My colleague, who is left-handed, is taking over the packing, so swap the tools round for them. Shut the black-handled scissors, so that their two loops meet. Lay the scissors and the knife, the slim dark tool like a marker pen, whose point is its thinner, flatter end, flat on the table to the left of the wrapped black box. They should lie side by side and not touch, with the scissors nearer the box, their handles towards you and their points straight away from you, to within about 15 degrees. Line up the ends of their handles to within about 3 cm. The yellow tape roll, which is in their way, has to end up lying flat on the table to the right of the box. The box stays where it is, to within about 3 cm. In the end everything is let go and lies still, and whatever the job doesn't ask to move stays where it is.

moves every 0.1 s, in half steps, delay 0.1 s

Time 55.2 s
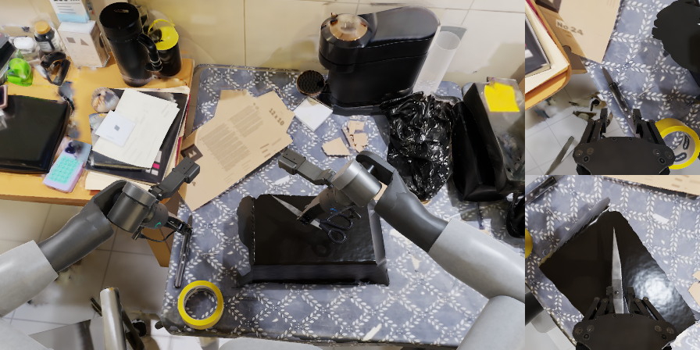C561 R528757366474594520562500579020e605687301 L457767366520594527581500441037e386693294

R498532502494496492490 L500490506500518500500
R502520504 L498496502500510500500
R500516500498498498490e484476506 L498496500498508500500e502478502
R500518500e482468504 L498496502498510500500e504474502
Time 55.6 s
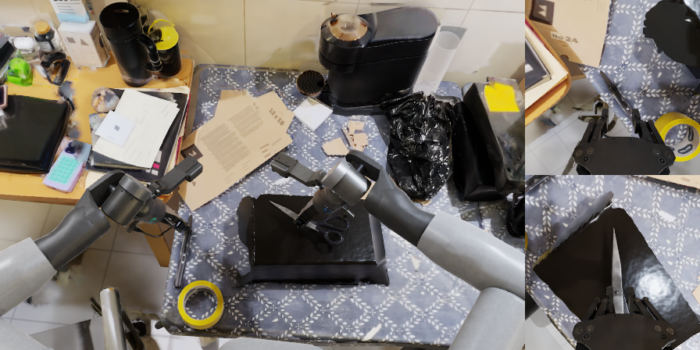C561 R527761367477596517560500580020e600684303 L457765367523594526575500433034e386693294

R504516502498500496490 L496492506502508502500
R504514502 L498494504500508502500
R500512502 L500496502500508500500
R500514502498500498490e480472503 L498496502500506500500
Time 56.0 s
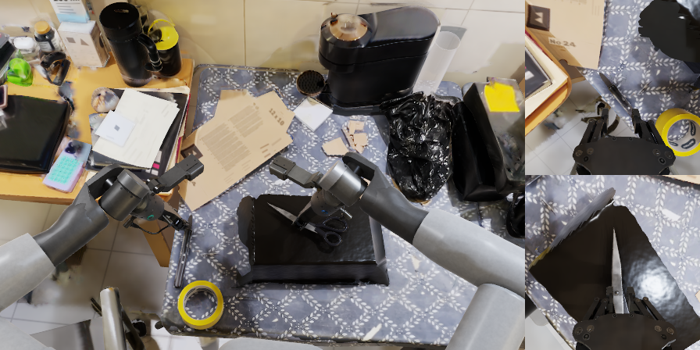C561 R527764366478596516559500581020e597679304 L457764367525594524569500428034e387690294

R500514502e474464503 L498496500500506500500e504476502
R508506504 Le504476502
R506502502 L496498502
hold
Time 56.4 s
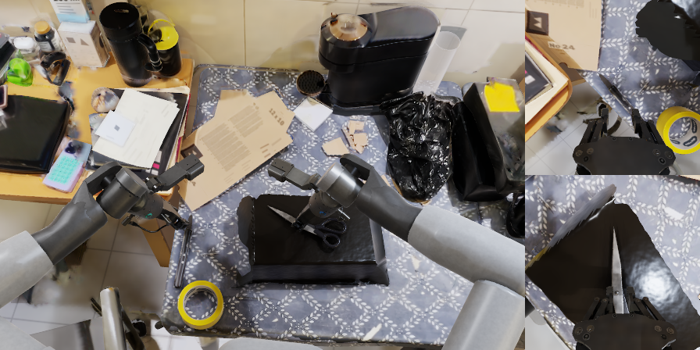C561 R527767366479596515559500581020e594676305 L457763368526594523567500426034e387687294

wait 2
R502502502
R502506502
R502508500
R502510500e486480502
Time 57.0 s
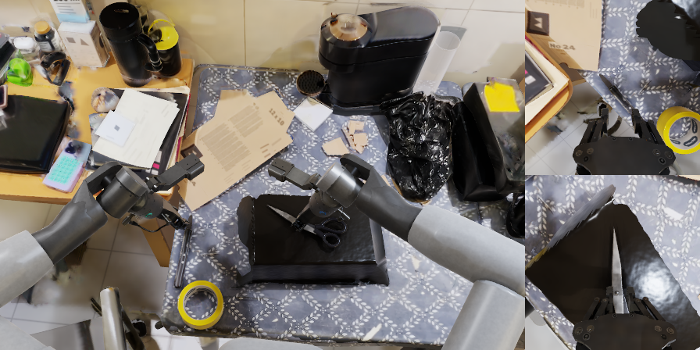C561 R527767367478596515559500581020e594676305 L457763368526594523567500426034e387687294

R500510500e482476502
R506508500
R504508500
R500508500
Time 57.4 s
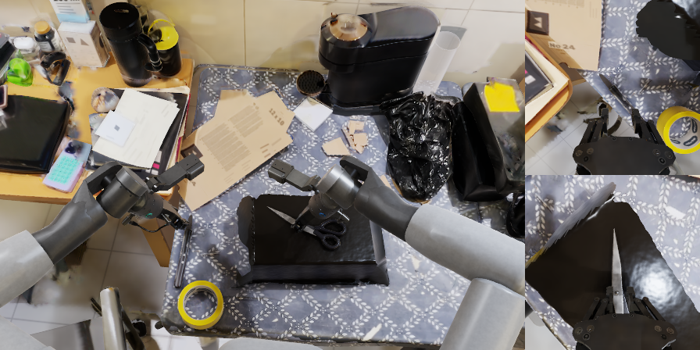C561 R527769367478596515559501581020e592673305 L457763368526594523567500426034e387687294

R500510500
R502510500e490490502
R502510500e488488502
R500500500
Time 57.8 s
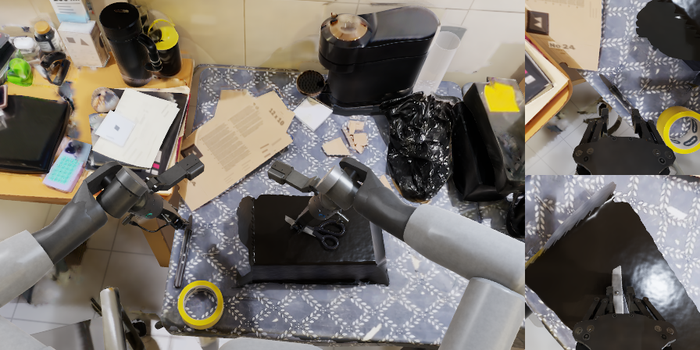C561 R526770367478596515559501581020e591672305 L457763368526594523567500426034e387687294

R500500500
hold
hold
R502500500500500500514
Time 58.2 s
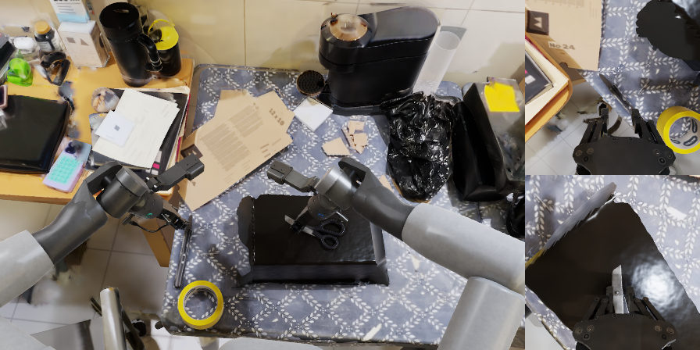C561 R526770367478596515559500581020e590671305 L457763368526594523567500426034e387687294

R502498500500500500508
R502498500500500500514
R500500498500500500508
R500500498500500500506
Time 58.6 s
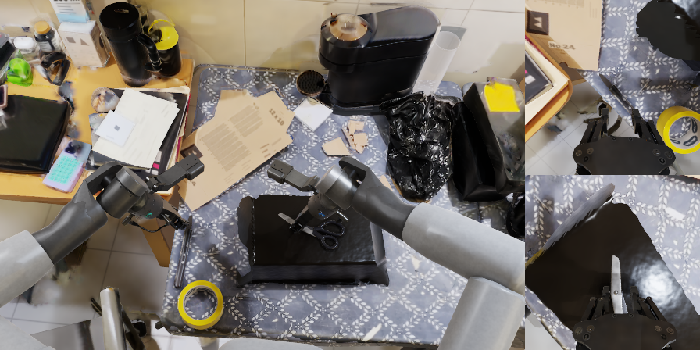C561 R526769367478596516559500581032e591671305 L457763368526594523567500426034e387687294

R500502496
R498502496
hold
hold
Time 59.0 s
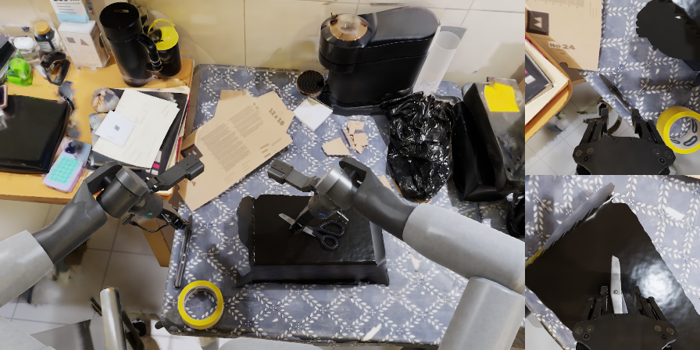C561 R526769367478596516559500581035e591671305 L457763368526594523567500426034e387687294

R500482498
R500464498
R498442496
R496432490
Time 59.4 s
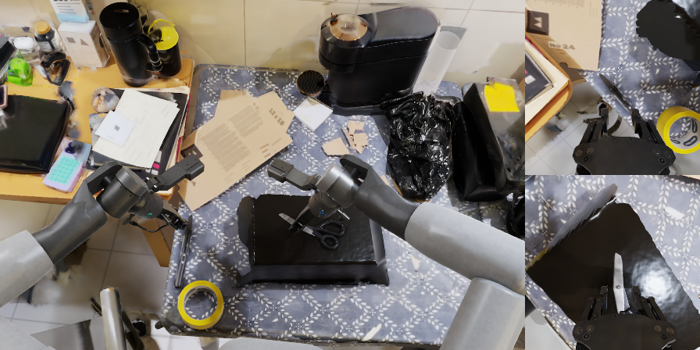C561 R526765366479597515559501581035e591669304 L457763368526594523567500426034e387687294

R498456494
R500482502
Re494492498
R500498504
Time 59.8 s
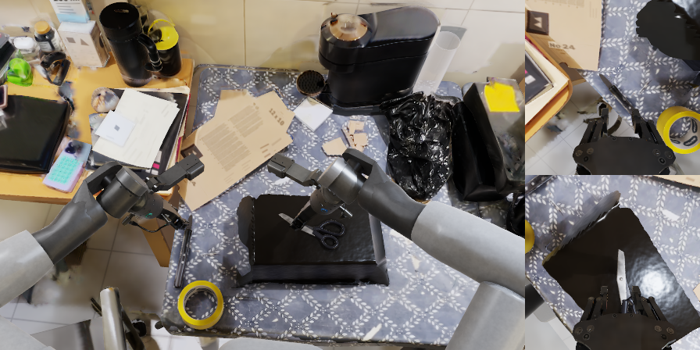C561 R526758364478596515559500581036e592665302 L457763368526594523567500426034e387687294

R500498504
R500498504
R502498504
R502498504
hold
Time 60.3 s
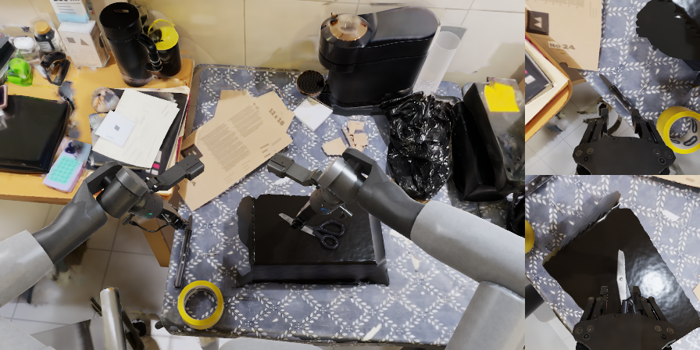C561 R526758364478596515559500581036e591665301 L457763368526594523567500426034e387687294

hold
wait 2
R490500488500496502500 L500500502500504500500
R483500478500494504500 L498498504500510502500
R469500459502490506500 L498496508500516502500
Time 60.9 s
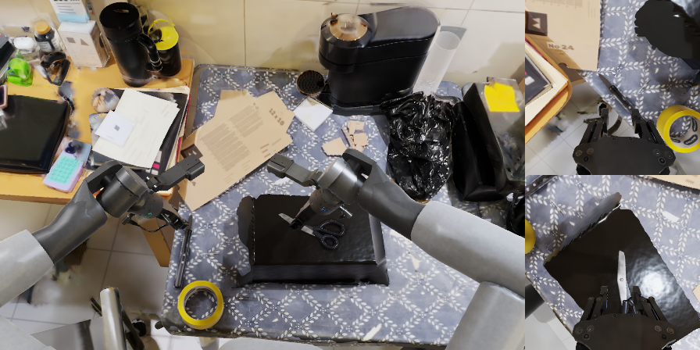C561 R525758364477596515558501582036e592664301 L457763368526594522565500424034e388686295

R459500447504486508500 L500494508500522502500
R463500449502486506500 L498494508500518502500e514470510
R463500449502486506500e504488492 L498494508500518502500e516466510
R457498445504484508500e504490492 L494492510500522504500
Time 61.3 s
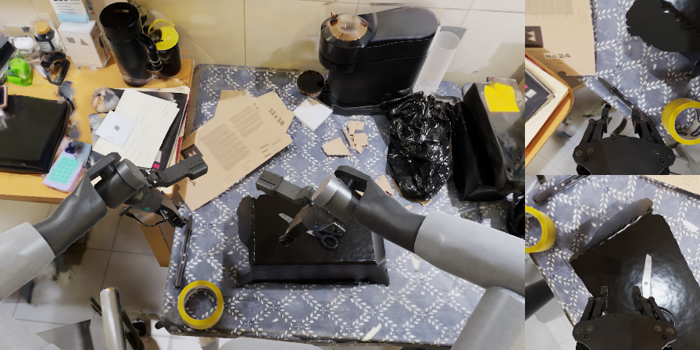C561 R519758355472595515552501586036e594664300 L457762369528594519556500417034e389683296

R458502437504484506500 L494492510500524504500
R473500459502490504500 L496496508500514504500
R471500459502488504506 L496496506500514504500
R461498451504486506506 L498496506498522504500
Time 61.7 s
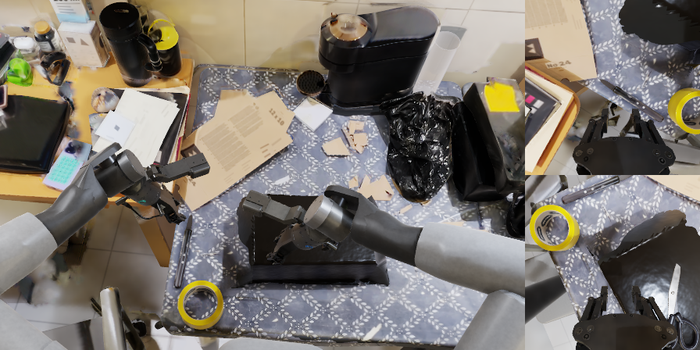C561 R510758345466593514542501591037e595662298 L457761371528595514542501409034e392678299

R454500437504484508500 L496494510498524504500
R471500459502490506500 L496496508500516502500
R471506459500490504500 L496496506500516502500e504508508
R459510453502488506500 L496496506500522504500e508508512
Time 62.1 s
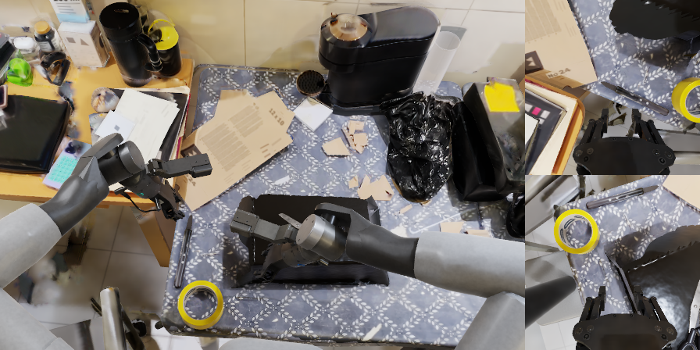C561 R504758336461591514535501594041e595662298 L457760372529595510531501405034e395676301

R452512439502484506500e496522516 L498496508498524502500
R453522445502488506500e487528522 L496496508498524504500
R451532449500492506500 L494498508498524506500
R451538451500492504500 L496496506498526504500
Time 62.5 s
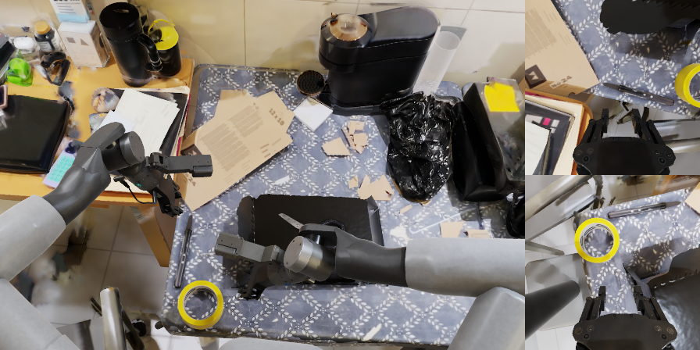C561 R494761326455589512527500596041e592666302 L457758374528596505512501401034e398676304

R451540455500492502500 L494496508500524504500
R453544457500494502500 L492498508500524506500
R455542461500496502500 L494500506498522504500
R471530469 L494502504498514504500
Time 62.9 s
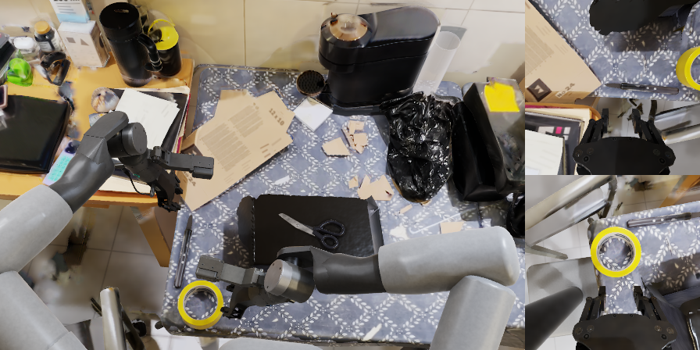C561 R485768320453588512523499597041e585670307 L456757376527596500496502400034e401675307

R477524475498496502500e484530516 L492502502498512504500
R476522481e486532516 L494500500498514504500
R477522479 L494500502498512504500
R478516485500498502500 L494502500498510504500
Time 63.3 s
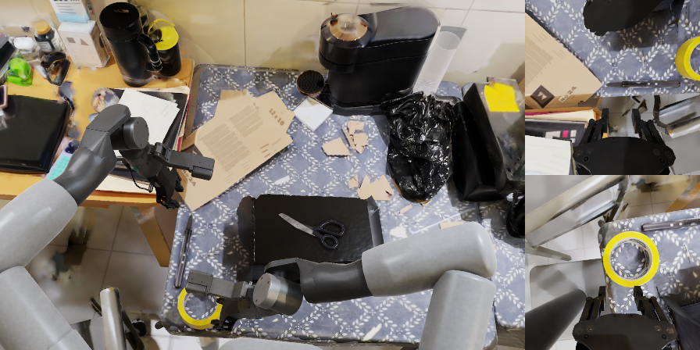C561 R479774314452587510521500598041e580676311 L456756377526597497485501401034e404674309

R484514488 L494502500498508502500
R488512492 L494502500498508502500
R492508494 L494502500
R494508494e502522504 L494502498500504504500
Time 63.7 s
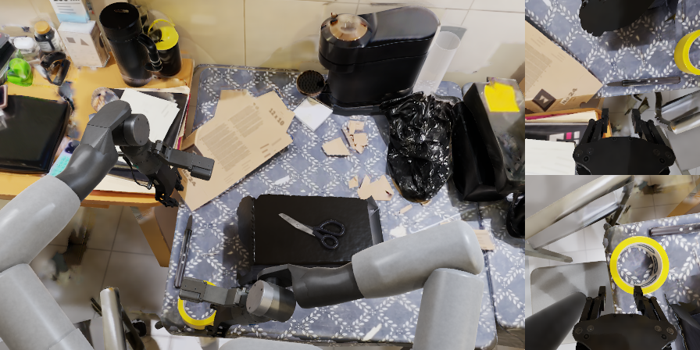C561 R476777312451587510520500598041e577679313 L456756377525597495480500402034e405674310

R492508494e502526506 L494502498500506504500
R490508492500498502500 L496502498498506502500
R490508494 L496502500498506502500
R494506494 L498502500
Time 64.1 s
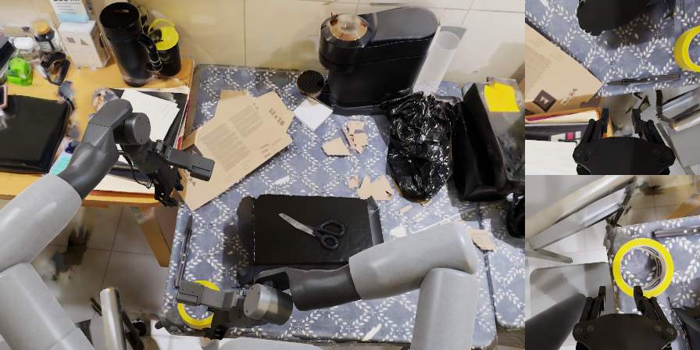C561 R474779310451587510519500598041e576683314 L456756377524597494477500403034e406674310

hold
hold
hold
hold
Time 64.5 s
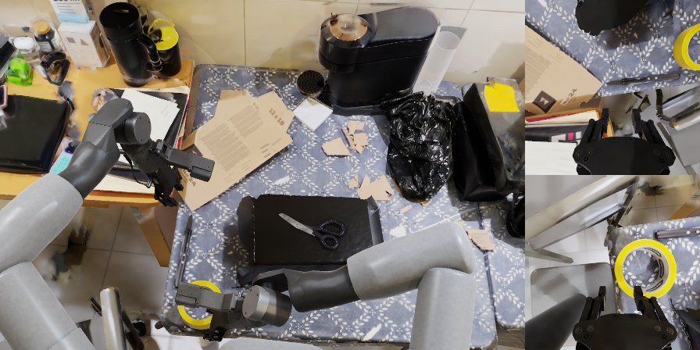C561 R473779310451587509519500598041e576683314 L456756377523597494476500403034e406674311

hold
R490516502
R478532503
R472550505
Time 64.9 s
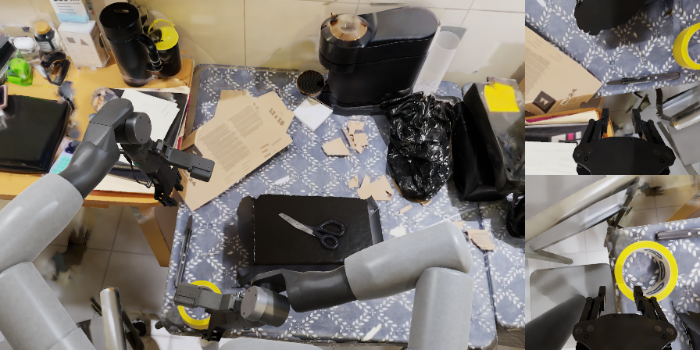C561 R472781310451586510519500598041e574685315 L455756377523597494475500403034e406674311

R466560507e470570511
R478546503e486564508
R484528500
R486520504
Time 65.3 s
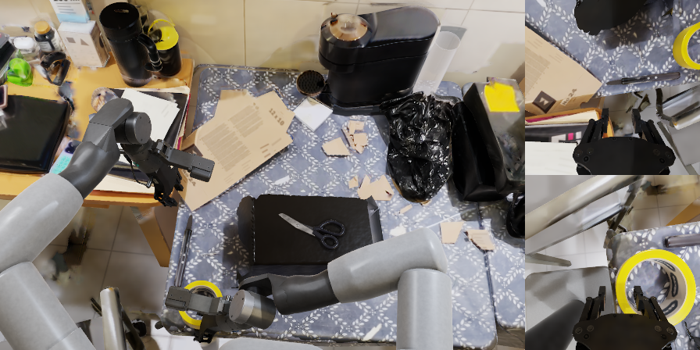C561 R467790311451587509519500598041e569695316 L455756377523597494475500403034e406674311

R492514502500500500460
R498506498500500500460e506518500
R500500498500500500472e508516498
R500498498498500500484
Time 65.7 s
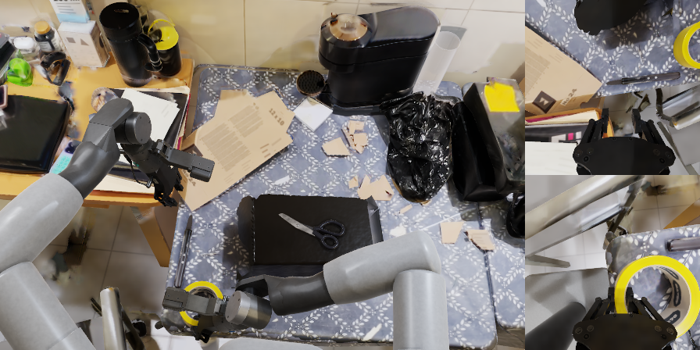C561 R465793312451587510519500598016e568698317 L455756377523597494475500403034e406674311

R502500500500500500484
R500500500500500500484
R504486500
R504472500
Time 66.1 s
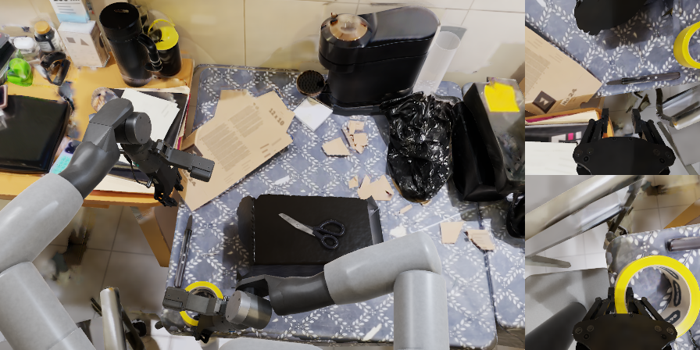C561 R465793311451587509519500598016e569699316 L455756377523597494475500403034e406674311

R504446502
R506430502e530486495 Le504490498
R504434504e530494495 Le504490498
R506436502 L496498502
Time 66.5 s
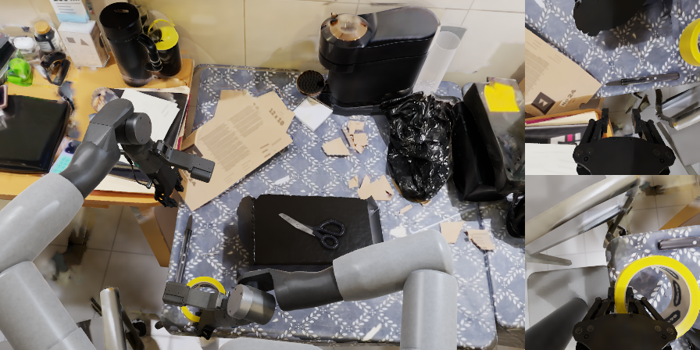C561 R467783312452587509519500598016e573695316 L456756377523597493475499403034e407674311

R514432502
R516430506
R532440511
R548450515
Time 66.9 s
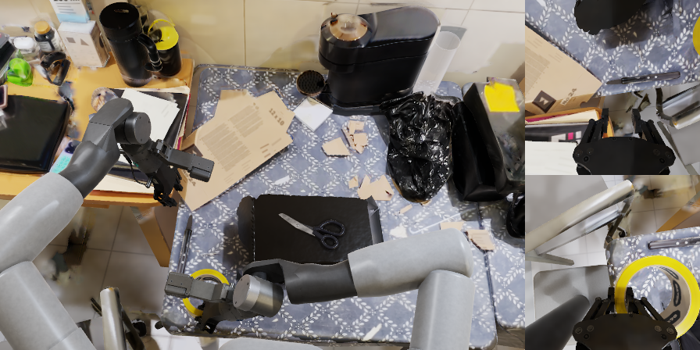C561 R471770312451587509519501598016e579689314 L455756377523597494475500403034e407673311

R550458517
R554466515e561492474
R562472518e567496468
R564476518
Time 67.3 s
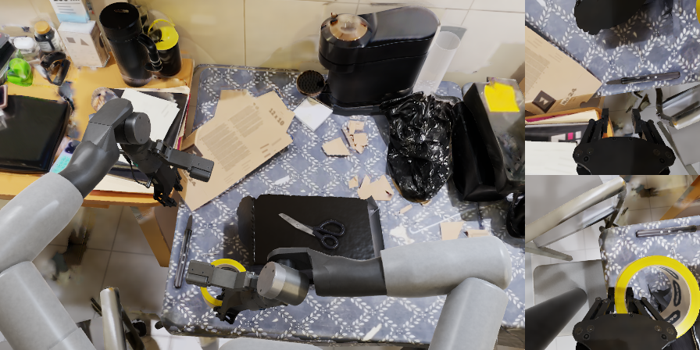C561 R482762316451587509519500598016e591685309 L455756377523597494475500403034e407673311

R540482513
R544484513
R558482513
R568480520
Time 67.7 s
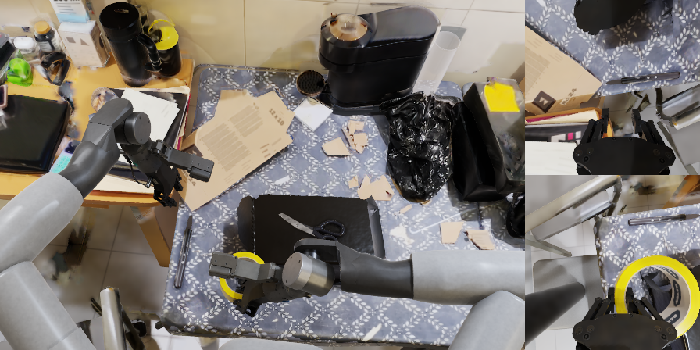C561 R492759319451587509519501598016e601684303 L455756377523597494475500403034e407673311

R544486511
R546492509500504500490
R560494508e543484451
R572494512500504500490e547484443
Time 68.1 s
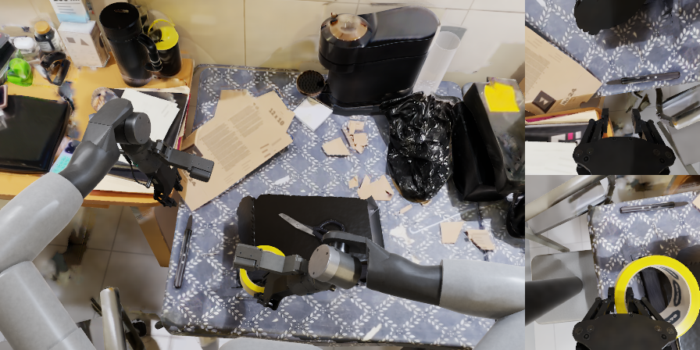C561 R504756321451587509520501598016e611682294 L455756377523597494475500403034e407673311

R546494507
R546498505500504500490
R560500504500504500490
R572500510500508500490
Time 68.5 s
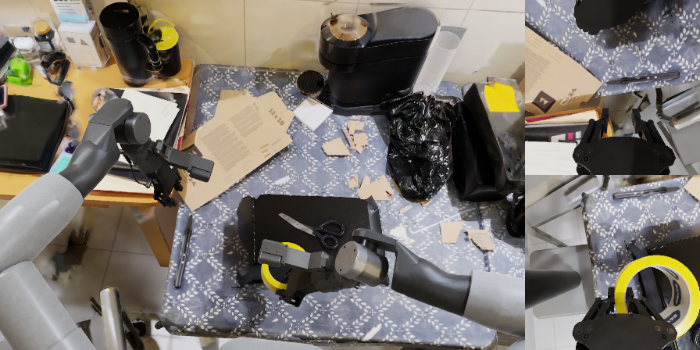C561 R515756323451587511522501597016e618681285 L455756377523597494475500403034e407673311

R546498505
R546498505502504500490
R560500504502504500490
R572500508500506500490
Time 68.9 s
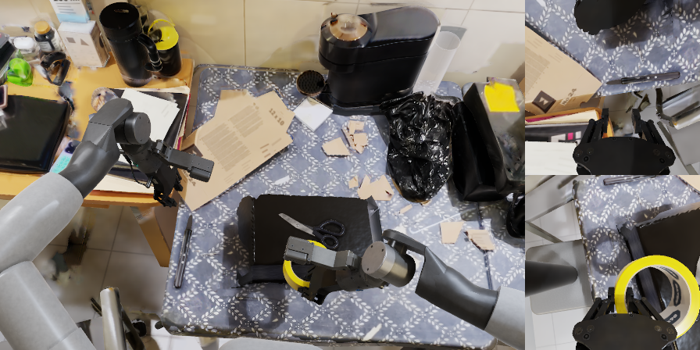C561 R527756324452587513526500597016e625682275 L455756377523597494475500403034e407673311

R546498505
R548498509500506500490 L508500498
R562498508500506500490 L518500496500502500500
R574500512500508500490 L522498497
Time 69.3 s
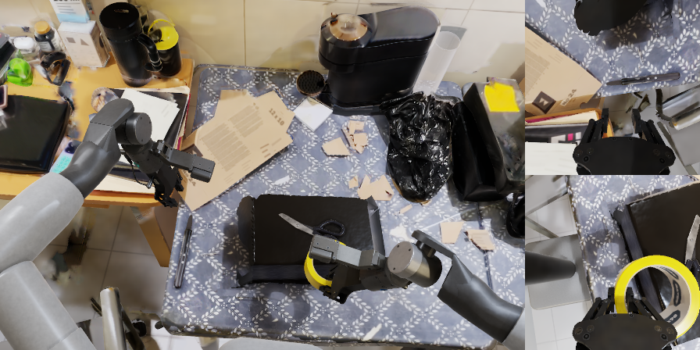C561 R537756325452587513528500596016e629684266 L456756377523597494475500403034e407673311

R548498509 L514498498
R548498509500506502490 L528498497502504502500
R562498508 L548498493502508502500
R574500512500508500490 L558496491500510500500
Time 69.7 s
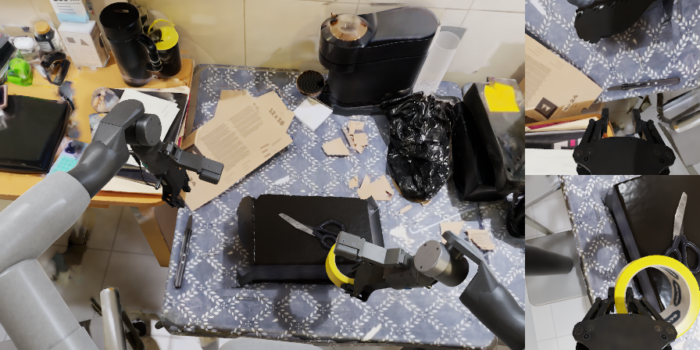C561 R549756326452587515531501595016e631687257 L460756377522597494474500403034e409672312

R548498509500506500490 L536498495
R548498507502506500490 L540502493500506502500
R562498508 L556502491500508502500
R574500512500508500490 L570500488500510502500
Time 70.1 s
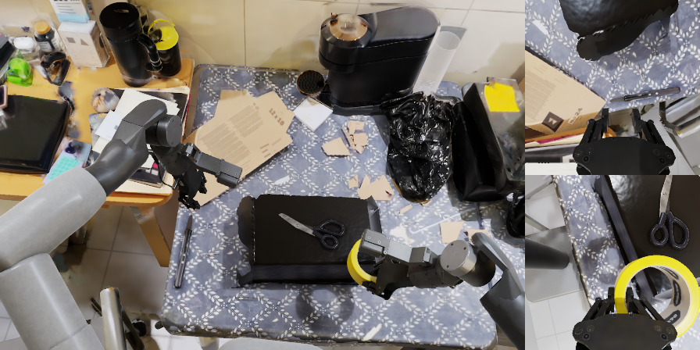C561 R562756327453587517534500594016e633691248 L471755375521597493468500405034e414671315

R548498509500506500490 L544500491500506500500
R548498507500506502490 L544500491500506500500
R562498508500506502490 L556502491500508502500
R576500512500508500490 L570500490500510502500
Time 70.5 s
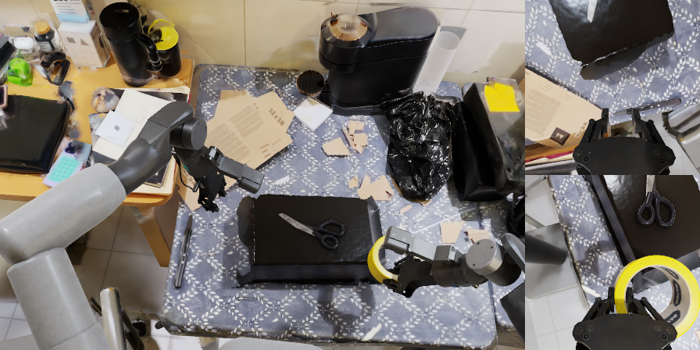C561 R574756329453587518537501593016e633694243 L482755373520598492463500407034e420670317

R550500507 L544500493500506500500
R550500507500506500490 L544500493500506500500e538488507
R562502508 L558500491500508502500e550486509
R576504512502508500490 L568498492502510504500
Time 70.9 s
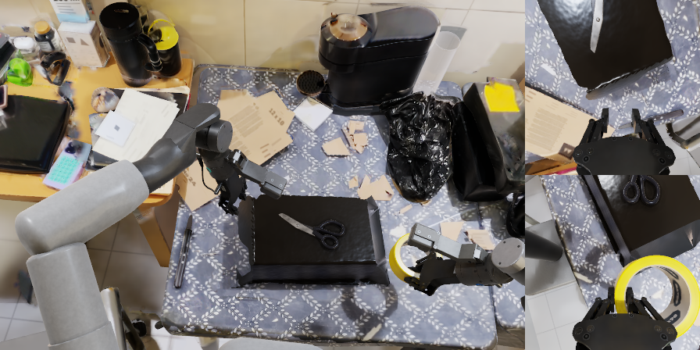C561 R586756330454587519540501592016e633696240 L494755371519598491457500410034e428669320

R546504507500506500490 L540498495
R538518507 L542502493500506500500
R546532509500502500490 L558502491500508500500
R556538511 L570502486500510502500
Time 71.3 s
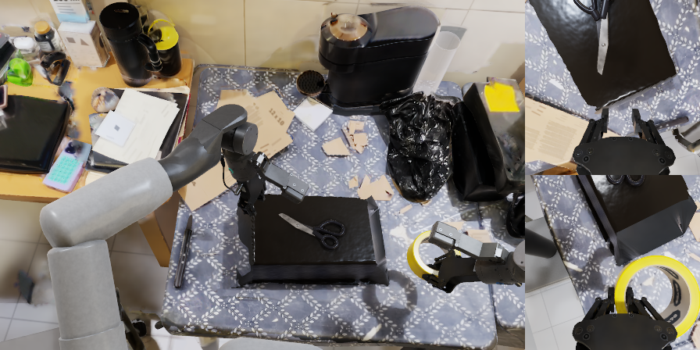C561 R595758332454587521542500591016e633696239 L502754371518598491454500411034e436668322

R544550511 L560510490500506502500e556500505
R536562513 L554516491
R532566509 L546518495500504502500
R524566507 L544522493
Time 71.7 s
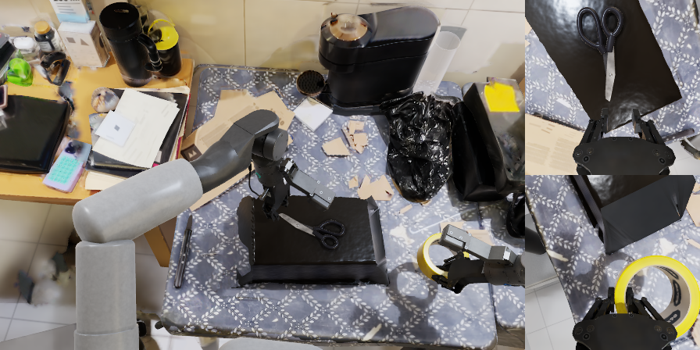C561 R604769335455586522543499590016e633695243 L517756368516598490449500414034e448669323

R516564502 L538524493
R512556500 L530522495
R508532500 L518512496
R504526498 L510508496
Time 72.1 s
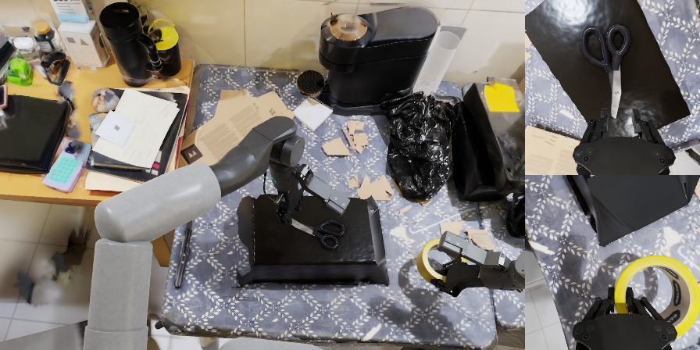C561 R607780336455586522543500590016e633694247 L523760367516598490448500415034e454672324

R500526500 L506506500
R500528498 L506506498
R502522500 L506504498
R502518500e500512502 L506504498
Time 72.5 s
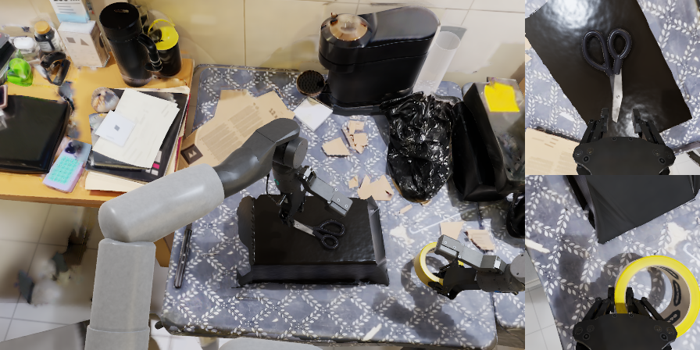C561 R607785336455587522543500590016e633694249 L525761367516598490448500415034e455673324

R502516500e500512500 L506504500
R500508500 L504504500
R502508500
R502510502
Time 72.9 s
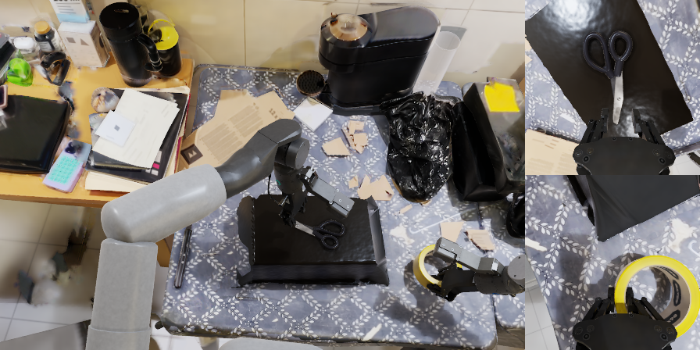C561 R608788336455587521543500590016e633696250 L526761367516598490448500415034e456673324

R502514502
R500508500
hold
hold
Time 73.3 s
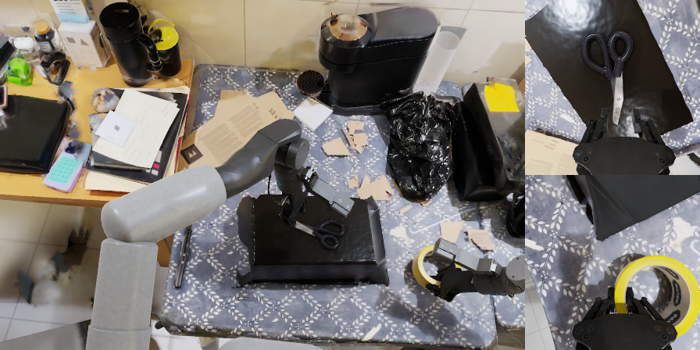C561 R608790336455587522543500590016e633696251 L526761367516598490448500415034e456674324

hold
R500504500
R500506500
R500508500
R502508502
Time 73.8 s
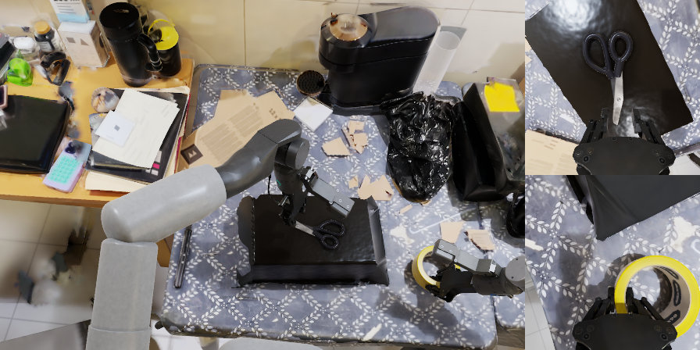C561 R608791336455587522544500590016e633696251 L526761367516598490448500415034e456674324

R502508500
R500508500
R500508500
R502508502
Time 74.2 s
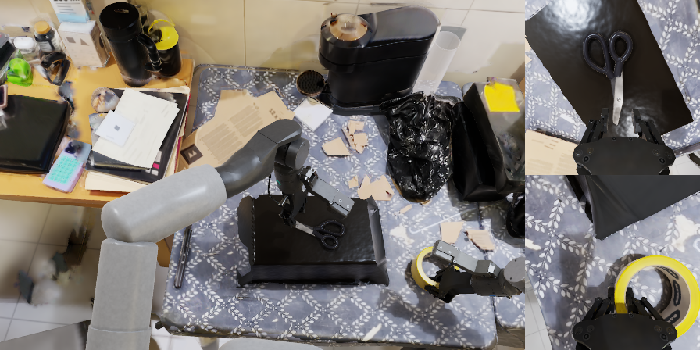C561 R608792336455587522544500590016e633696252 L526761367516598490448500415034e456674324

R502508500
R502510498
R500500500
R500500500
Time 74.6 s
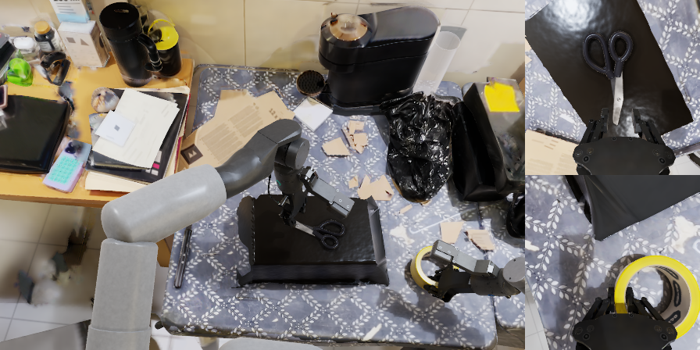C561 R607793336455586522544500590016e632696253 L526761367516598490448500415034e456674324

hold
hold
R498500500502498500514 L500502500
R498498500502500500514 L502504500
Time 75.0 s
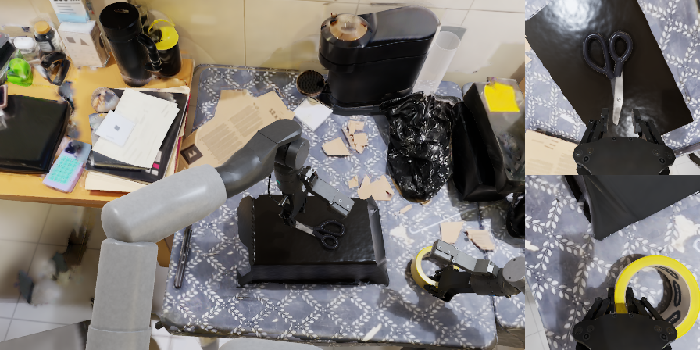C561 R607793336455587522544500590017e632696253 L526761367516598490448500415034e456674324

R500498500500500500522 L504508500
R502498500500500500513 L504512498
R504480500500500500507 L504516498500504500500
R506460500 L506520498
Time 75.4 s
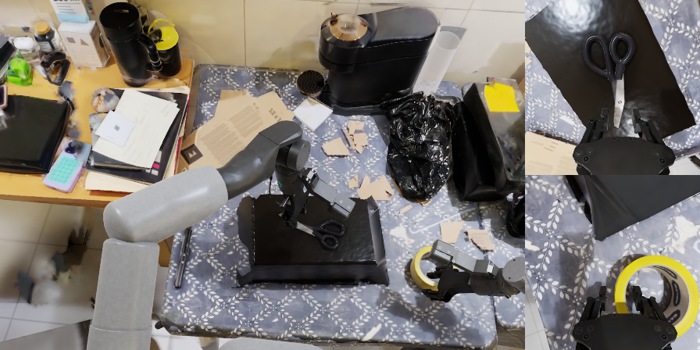C561 R607792336455587522543500590039e633696252 L527763367516598490448500415034e456675325

R512440498 L506520498
R516432494 L504518498
R516436494 L504514498500502500500
R508462498 L502510500
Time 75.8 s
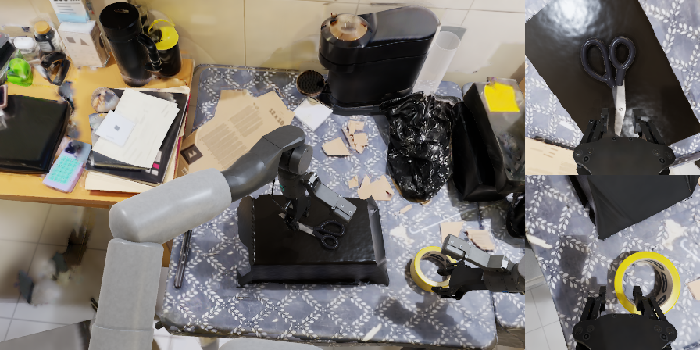C561 R610782335455587521543500590039e633696247 L528766366516598489447500415034e458677325

R508470498 L500508500
R510468492 L500506500
R512466496 L500506500
R508474496 L500506500
